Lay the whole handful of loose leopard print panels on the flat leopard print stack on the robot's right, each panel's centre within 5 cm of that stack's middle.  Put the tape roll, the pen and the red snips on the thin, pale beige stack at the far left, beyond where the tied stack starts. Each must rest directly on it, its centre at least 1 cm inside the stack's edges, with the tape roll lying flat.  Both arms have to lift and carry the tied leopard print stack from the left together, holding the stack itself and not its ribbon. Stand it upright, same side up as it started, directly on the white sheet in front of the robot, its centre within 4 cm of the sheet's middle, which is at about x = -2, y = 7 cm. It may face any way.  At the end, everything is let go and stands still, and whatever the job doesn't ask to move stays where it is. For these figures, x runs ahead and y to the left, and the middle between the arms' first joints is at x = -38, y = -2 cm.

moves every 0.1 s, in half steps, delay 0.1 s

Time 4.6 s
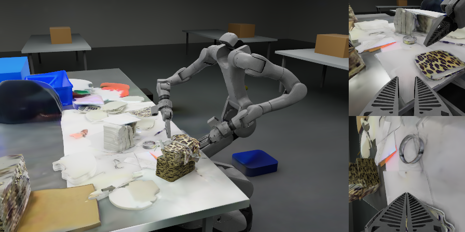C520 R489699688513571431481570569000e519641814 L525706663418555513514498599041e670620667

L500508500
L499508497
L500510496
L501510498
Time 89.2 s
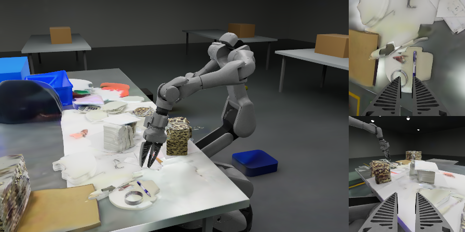C520 R492674788461529413409499541046e596606846 L465675555470594485581534548029e565569602

hold
hold
hold
hold
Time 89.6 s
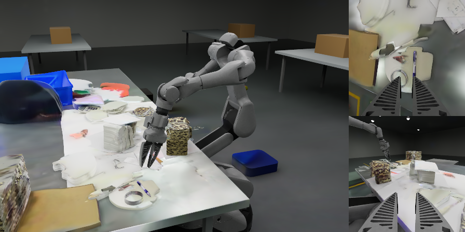C520 R492674788461529413409499541046e596606846 L465675555470594485581534548029e565569602

done
